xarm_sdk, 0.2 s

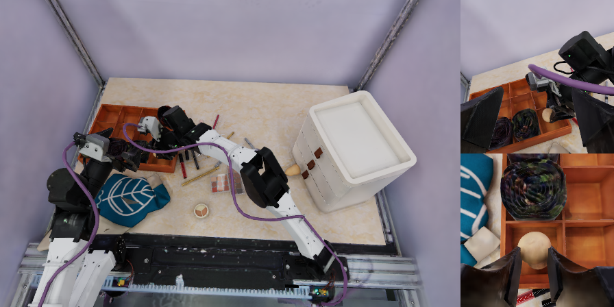R 358 229 72, 5 82 -57, 100 -7 -1, 30. L 274 259 292, 94 -33 11, -31 -94 -15, 89. Camera -107 -40 894, 50 1 -87, 4 -100 1
right.set_servo_cartesian([358.4, 229.2, 71.8, -179.2, -55.3, 85.3])
right.set_gripper_position(282)
left.set_servo_cartesian([273.6, 258.5, 291.6, -52.5, -79.2, -146.3])
left.set_gripper_position(844)

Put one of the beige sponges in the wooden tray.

right.set_servo_cartesian([363.9, 233.2, 63.6, -181.7, -57.0, 87.4])
right.set_gripper_position(0)
left.set_servo_cartesian([273.6, 258.5, 291.8, -52.4, -79.2, -146.4])
